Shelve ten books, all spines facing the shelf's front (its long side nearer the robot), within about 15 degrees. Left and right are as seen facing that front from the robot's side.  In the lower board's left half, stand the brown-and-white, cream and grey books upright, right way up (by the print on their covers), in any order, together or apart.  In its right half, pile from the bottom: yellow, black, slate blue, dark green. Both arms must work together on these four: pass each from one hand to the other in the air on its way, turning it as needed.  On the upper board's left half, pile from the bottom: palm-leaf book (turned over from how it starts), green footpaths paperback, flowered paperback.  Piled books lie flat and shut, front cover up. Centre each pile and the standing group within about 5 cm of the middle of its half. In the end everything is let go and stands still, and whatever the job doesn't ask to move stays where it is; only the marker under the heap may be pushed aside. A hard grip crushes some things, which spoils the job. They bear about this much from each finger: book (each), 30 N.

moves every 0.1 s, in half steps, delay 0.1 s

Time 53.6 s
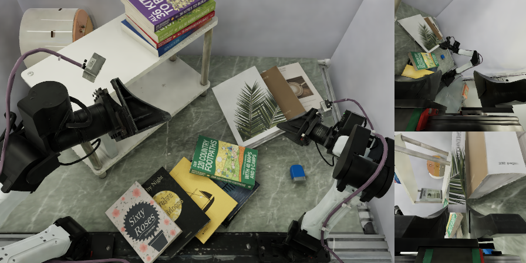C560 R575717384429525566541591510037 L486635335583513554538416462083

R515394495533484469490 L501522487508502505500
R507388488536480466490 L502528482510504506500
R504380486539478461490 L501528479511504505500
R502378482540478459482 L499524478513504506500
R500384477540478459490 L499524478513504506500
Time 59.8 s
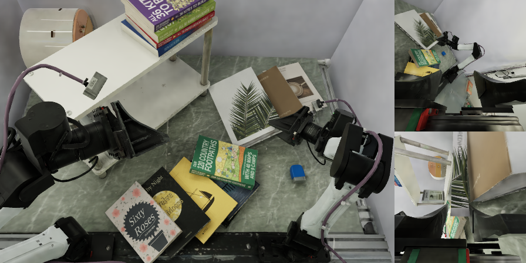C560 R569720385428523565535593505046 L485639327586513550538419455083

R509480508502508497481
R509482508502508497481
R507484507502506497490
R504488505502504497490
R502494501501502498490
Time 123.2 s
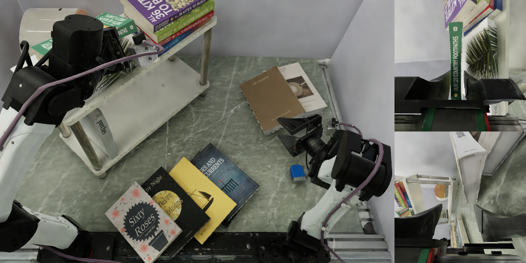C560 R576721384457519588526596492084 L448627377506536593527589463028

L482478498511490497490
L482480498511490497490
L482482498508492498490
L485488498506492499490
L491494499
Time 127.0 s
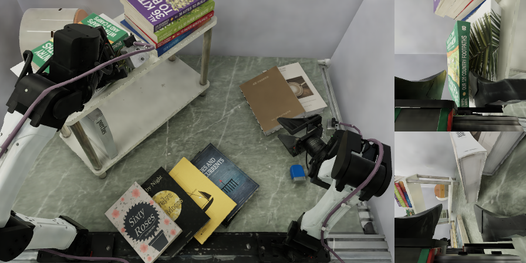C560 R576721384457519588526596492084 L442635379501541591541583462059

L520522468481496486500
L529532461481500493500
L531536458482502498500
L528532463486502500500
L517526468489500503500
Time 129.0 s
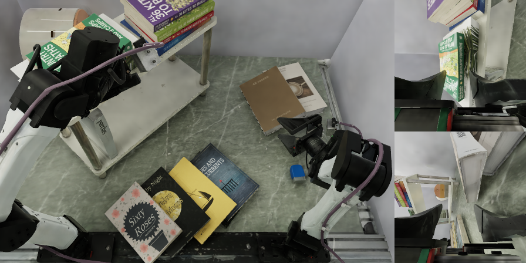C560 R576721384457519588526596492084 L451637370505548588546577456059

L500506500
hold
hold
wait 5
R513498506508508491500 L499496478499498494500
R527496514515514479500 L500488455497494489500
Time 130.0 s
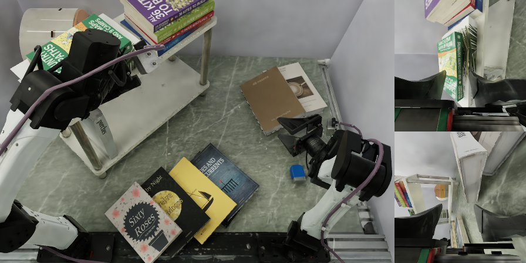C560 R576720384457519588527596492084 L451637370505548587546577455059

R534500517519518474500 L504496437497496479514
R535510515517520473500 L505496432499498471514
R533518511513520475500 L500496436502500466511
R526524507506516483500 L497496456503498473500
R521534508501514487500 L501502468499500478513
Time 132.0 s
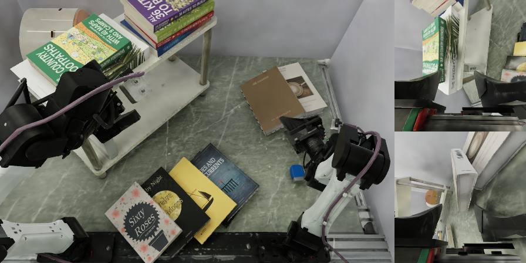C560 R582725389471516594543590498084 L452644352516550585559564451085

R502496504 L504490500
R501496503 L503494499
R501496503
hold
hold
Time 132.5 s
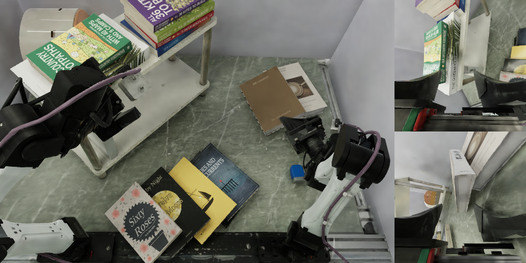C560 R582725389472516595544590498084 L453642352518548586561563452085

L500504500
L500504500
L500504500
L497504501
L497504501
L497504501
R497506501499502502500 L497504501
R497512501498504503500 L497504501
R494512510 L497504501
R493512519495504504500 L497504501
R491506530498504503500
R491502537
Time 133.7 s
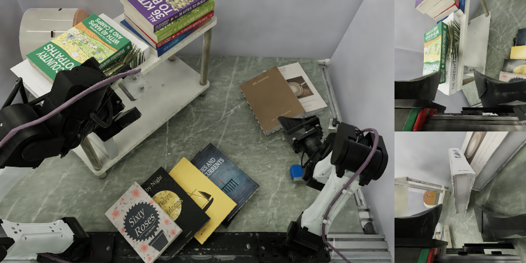C560 R581726391472516595545590498084 L453642352518548586561563452085

R489508536494504506500
R489512536494504506500
R488510535493504507500
R488514535491504506500
R491514522491504506500
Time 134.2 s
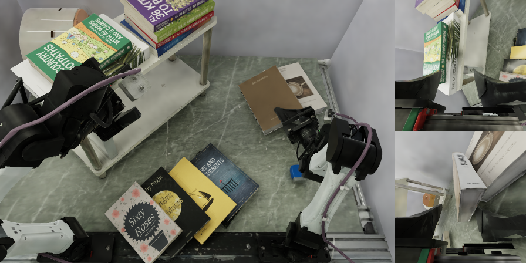C560 R578724399472513595546589501084 L453642352518548586561563452085

R494510513491504506495
R495510504491502506495
R494502501491502506482
R491492499494502506486
R492486497496502507481
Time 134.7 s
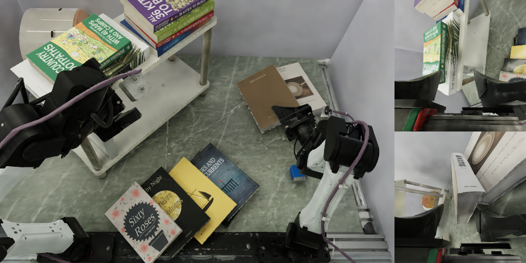C560 R577726401472516595545589498066 L453642352518549585561563451085

R492478497499502506485
R495472497500502504481
R495472497500502504482
R493474496500502504481
R493476496500500504481
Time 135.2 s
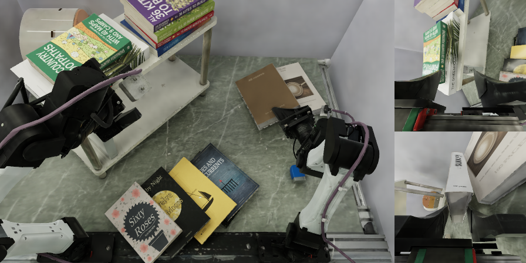C560 R576724401472516595544590498042 L453642352518549585561563451085

R496484495498502503481
R496486495501502503490
R496486495501500503490
R496486495501500503490
R498486496
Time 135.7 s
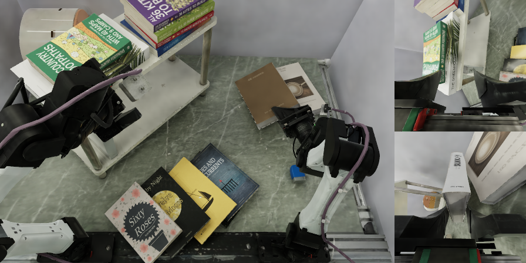C560 R576723401472516595544590497040 L453642352518549585561563451085

R498486496
R496486495
R498488496
R498494496
R499502494
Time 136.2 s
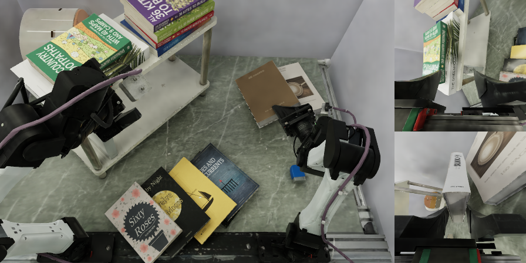C560 R575721401472515595544590498040 L453642352518549585561563451085

R498506496
R499504497
hold
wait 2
R499492490494500501490 L527502505498514503500
R498482480487498501490 L554506512495528504500
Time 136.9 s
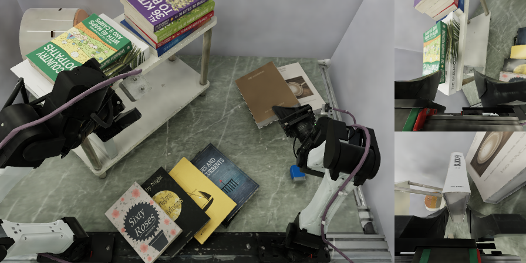C560 R575721401472516595543590497040 L453642352518549585560563451085

R498452477500494493490 L565508517493534503500
R497426479513490482490 L568506519494534501500
R493440484517488480490 L552494518499524497500
R487460483519484474490 L554488519500524496500
R483476482520482468490 L557486522500526496500
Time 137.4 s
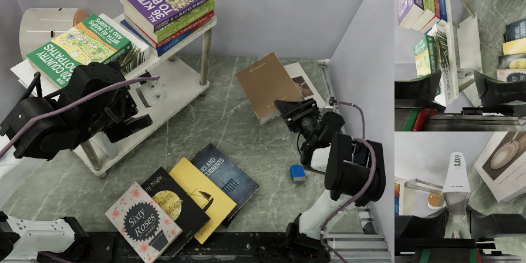C560 R574708398470511595548587505040 L462647354530556577547562437085

R476482482524478461490 L567488528500530496495
R470476484529474457490 L574490529500534496495
R465472488534472453490 L576492529500536496495
R464470487540472452490 L577490527501536494500
R458470488542470451490 L577488527501536494500
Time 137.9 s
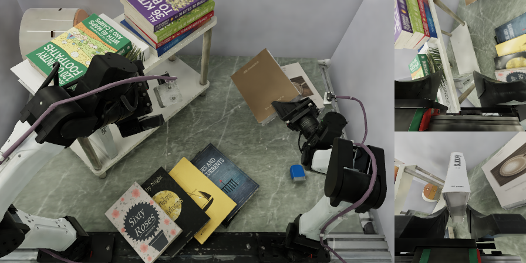C560 R571705396462507592561577519040 L471650357539561569534559427080

R456470487542470451490 L577490527501538494500
R457472485544472452490 L579490528501538494500
R457474485544472452490 L577492527501538494500
R460476485546472453490 L577494527503538492495
R460478485545472455490 L576494526503538492495
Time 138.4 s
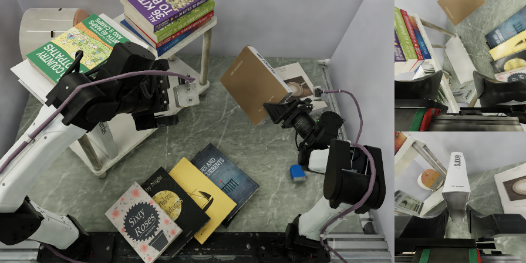C560 R563702394449500586572554543040 L483654361551565556517556419079

R460480485545472455490 L576496526503538492495
R460482485545472455490 L577494524503540492500
R460484485546474456490 L577498524504540490500
R460484485548474457490 L575500523502540489500
R462484486550474458490 L575502523502540489500
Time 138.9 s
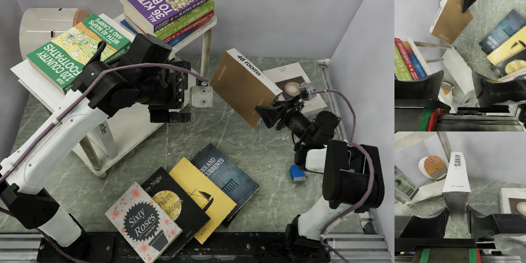C560 R556700391435496576573526563040 L494659365560568542500552415074

R462486486550474458490 L577502524502540489500
R462490486549474460490 L578504523504540490500
R462492486549474460490 L574508520502540489500
R464494487548474461490 L574512520503540488500
R464496489548474461490 L574514520503540488500
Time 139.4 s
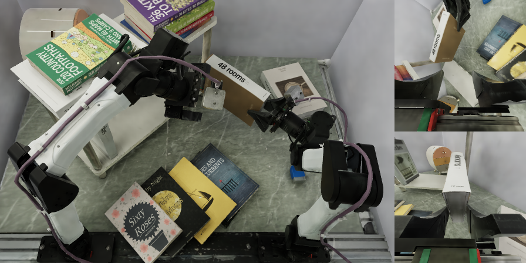C560 R548698387422493562563491577040 L507665370568569524480549415074

R464496489548474464490 L576518522503540488500
R466496490547476466490 L574518520504538486500
R476496497539480475490 L559510515504530486500
R481496500534484479490 L548506514504524486500
R486496503528486482490 L543498515506518487500
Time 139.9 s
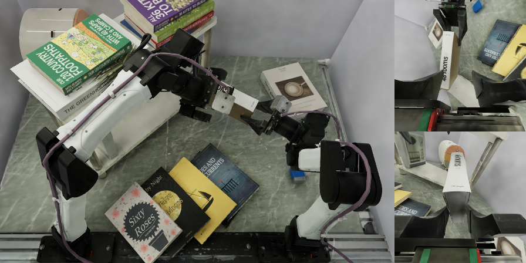C560 R542698384414494550549466580040 L516673373572568511467548419074

R485498505524488484490 L542496516506516487500
R487500506520490487490 L539500517505514489500
R490502505516492489490 L535500512502512489500
R491504506514492490490 L530496509502510489500
R493504507510494492490 L526494507501508491500
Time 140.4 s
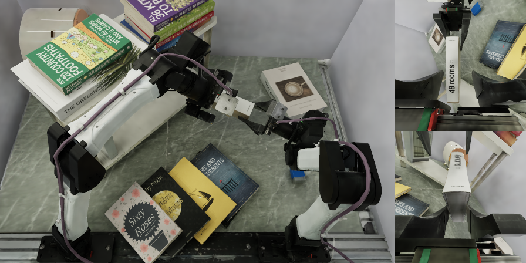C560 R540697383411495544541453578040 L521677375574567507462549422074

R492504509506494494490 L524494508501506491500
R494504510502496497490 L523498505500506493500
R495504511 L520498503500506493500
R497506512 L518494502500506493500
R498506511 L519492500500506493500
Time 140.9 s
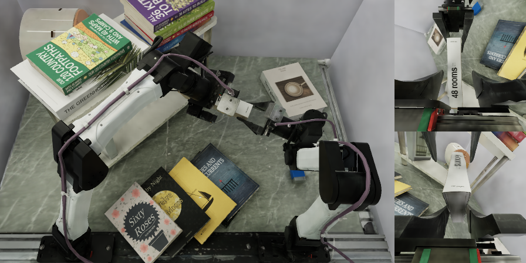C560 R539697382410495542539450577040 L522679376574567506462549422074

R498506511 L517490499500506493500
R498506511 L516490501500506493500
R500510507 L517488499500506493500
R500512504 L514488500500504493500
R500508500 L510492499500504496500
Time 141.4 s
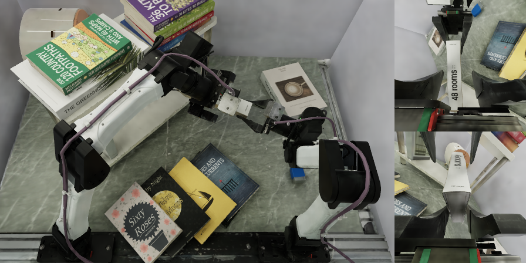C560 R539697384409495542538449577040 L523678376575566505461549422074

L506496499
hold
hold
hold
hold
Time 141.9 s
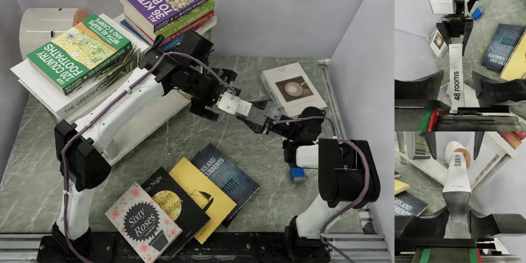C560 R539698384409496542538450578040 L524677376576565504461550423074

L509512513502494501500
L518522523503490502500
L518524523503490502500
L517530525504488505500
L515528521504488505500
L514526518504488505500
L512528515501490506500
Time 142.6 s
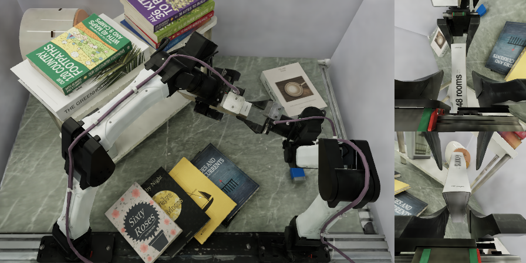C560 R539698384409496542538450578040 L528681379576564507463552423074

L508530514500490507500
L505532510500490507500
L505530508500490507500
L506526506499492506500
L504528505497492508500
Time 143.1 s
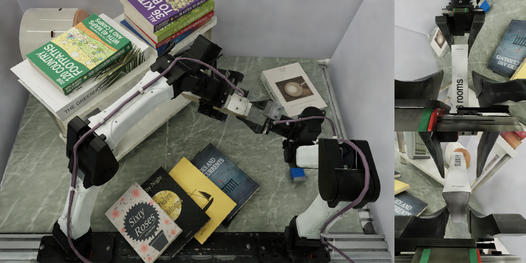C560 R539698384409496542538450578040 L530683381576565508464553423074

L501528506497492508490
L500520504499492506490
L499508502500492504481
L497504501501492503481
L496504502502494504481
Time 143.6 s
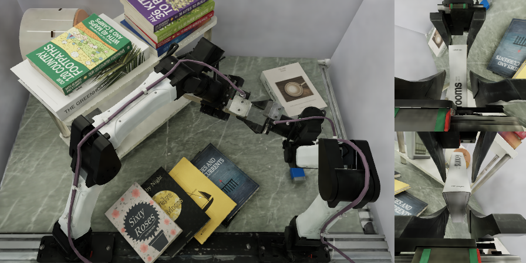C560 R539698384409496542538450578040 L531686381575566508463551422051

L496504502502494504481
L496504502502494504481
L496502502501496503481
L496502502502496501481
L496500502502498501490
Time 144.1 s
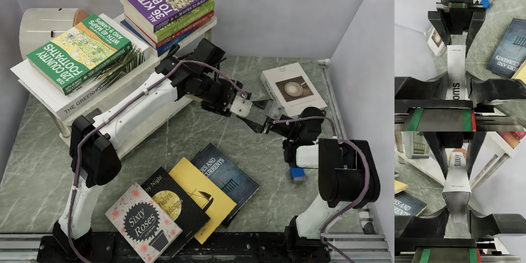C560 R539697384410496543539450577040 L531687381574567509464550421039

L497500501502498501490
L499500502502498501490
hold
hold
hold
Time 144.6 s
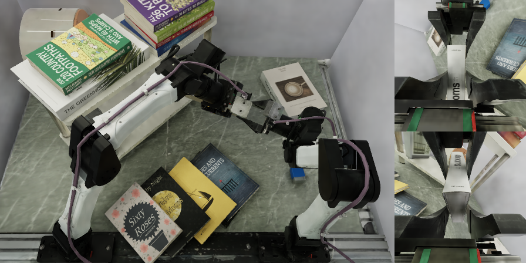C560 R539698384410496543539450577040 L531687381574567509464550421039

hold
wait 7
R499500497500498500530 L499498502
R499500497500498500530
R513500487503496499524
R530510479497496501500 L504492493498504496490
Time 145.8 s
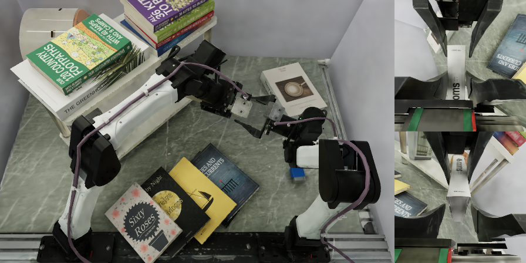C560 R538695383408494539535446576068 L530688382572569513465551421039

R555518473493498500500 L503492495499506497490
R577524470490502501500 L500496496500504500490
R584528498485514502500 L491502487502502508490
R581534525481522504500 L481508481506502518490
R576542548474530507500 L470514476509500524490
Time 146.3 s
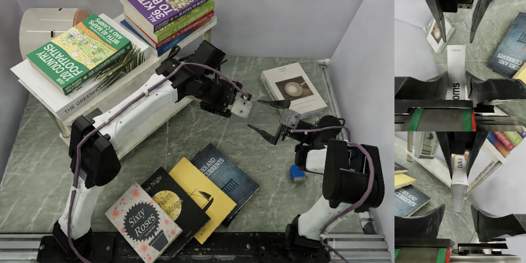C560 R549695379408495539535444575068 L529688383571569514465551421039

R555540544475526510500 L473512476508502521490
R554544564473530509504 L467510465509502524490
R557542583473536509500 L462496462510504525490
R568542603473544509500 L457488456514504527490
R561542588476540509500 L465482462511504521490
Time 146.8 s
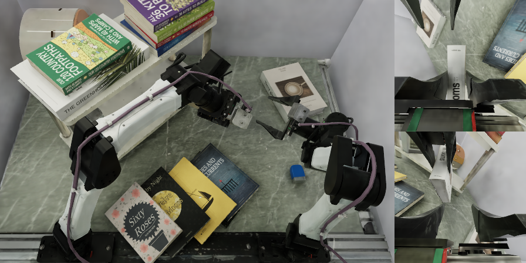C560 R556696385412495548543448574071 L526694380560578517459548422039

R557554590475544506500 L460488458511504524490
R555556598475548503500 L455494458513504529490
R553554604476548501500 L452500456511504531490
R546558611473552497506 L445500449514504537490
R534570611471554494506 L440502446515504540490
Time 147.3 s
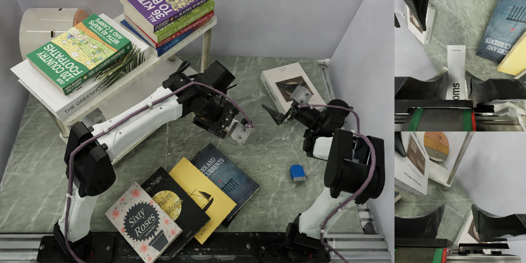C560 R563697399423496564558453567072 L521696373548585522452546426039

R529570593471550494505 L441498454514502537490
R531578595470552488500 L436498451515502540490
R533584594467556484500 L430500449518502547490
R533588598465560481506 L421504441519502552490
R532594593463562477506 L416502438521502558490
